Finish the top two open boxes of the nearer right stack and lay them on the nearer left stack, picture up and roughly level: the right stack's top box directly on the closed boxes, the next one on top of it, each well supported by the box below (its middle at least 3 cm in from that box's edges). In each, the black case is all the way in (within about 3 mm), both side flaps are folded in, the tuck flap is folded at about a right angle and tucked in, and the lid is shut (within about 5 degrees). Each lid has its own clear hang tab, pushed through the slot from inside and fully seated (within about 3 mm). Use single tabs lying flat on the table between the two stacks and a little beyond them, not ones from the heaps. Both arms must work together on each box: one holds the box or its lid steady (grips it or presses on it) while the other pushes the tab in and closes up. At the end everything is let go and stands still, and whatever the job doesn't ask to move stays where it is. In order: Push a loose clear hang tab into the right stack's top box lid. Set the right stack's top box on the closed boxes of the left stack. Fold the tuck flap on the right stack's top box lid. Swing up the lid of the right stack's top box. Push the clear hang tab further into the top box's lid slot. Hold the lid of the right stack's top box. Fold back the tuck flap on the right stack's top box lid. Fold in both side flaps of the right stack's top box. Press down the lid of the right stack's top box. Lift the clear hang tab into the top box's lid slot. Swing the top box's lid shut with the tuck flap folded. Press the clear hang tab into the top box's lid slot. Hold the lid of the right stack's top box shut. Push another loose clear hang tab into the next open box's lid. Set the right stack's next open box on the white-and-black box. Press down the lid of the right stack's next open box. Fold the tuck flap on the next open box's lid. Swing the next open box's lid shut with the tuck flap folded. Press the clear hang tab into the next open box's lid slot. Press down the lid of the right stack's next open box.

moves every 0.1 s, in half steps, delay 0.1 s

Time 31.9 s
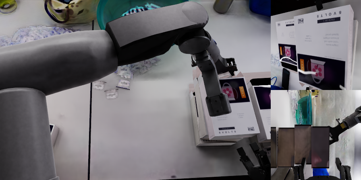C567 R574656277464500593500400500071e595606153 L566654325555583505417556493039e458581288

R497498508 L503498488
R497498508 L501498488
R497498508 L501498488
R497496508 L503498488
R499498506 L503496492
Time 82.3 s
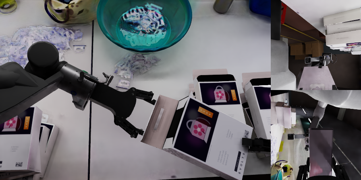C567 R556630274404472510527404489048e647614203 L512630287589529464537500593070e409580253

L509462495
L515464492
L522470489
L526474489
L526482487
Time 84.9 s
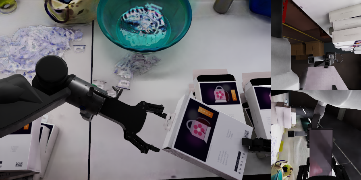C567 R556630274404472510527404489048e647614203 L517630277589529464538500593070e408580250

L503494492
L500492500
L496488501
L494488501
L494488503
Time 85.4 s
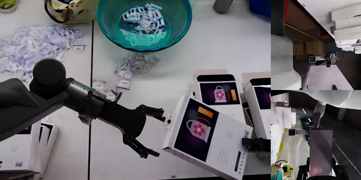C567 R556630274404472510527404489048e647614203 L517629276589529464538500593070e407580248

L492488503
L491488505
L494486503
L494486503
L496484501
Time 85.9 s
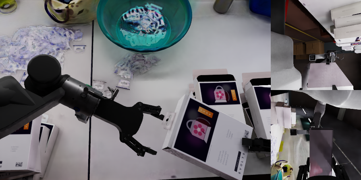C567 R556630274404472510527404489048e647614203 L515626276589529464538500593070e406580247

L498484502
L500486500
L502486498
L504490502
L505496507
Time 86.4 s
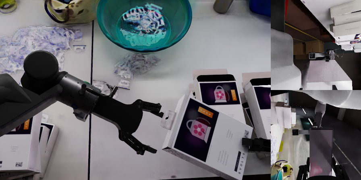C567 R556630274404472510527404489048e647614203 L515623277589529464537500593070e406579246

L507500511
L509500511
L505498507
hold
hold
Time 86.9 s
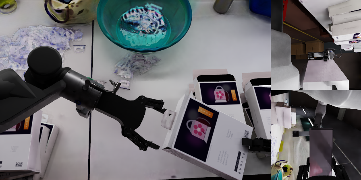C567 R556630274404472510527404489048e647614203 L517623279589529464538500593070e407578248

hold
L508500501
L512504499
L514504498
L513504494
L513504492
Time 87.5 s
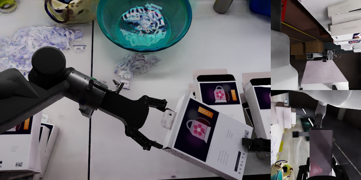C567 R556630274404472510527404489048e647614203 L519624279589529464537500593070e408578249

L511504493
L511504493
L507502495
L505500495
L503500494
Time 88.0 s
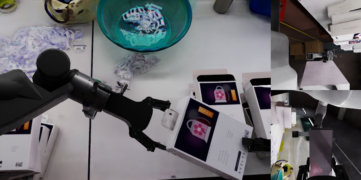C567 R557631274404472510527404489048e647614203 L520624278589529465537500593070e408578250

L503500494
L503500494
L503500494
L503500494
L503500494
L492496499
L481494504
L485494506
L483494508
L477492509500502500500
